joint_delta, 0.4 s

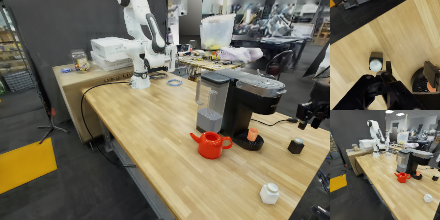R joints 10 -11 -19 -160 -3 148 10, 369 -43 177, -2 4 -100, 31 95 3, 51. Camera 165 645 536, 78 -37 -50, -44 -90 -2

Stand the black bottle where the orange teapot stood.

R484689471552637636382505
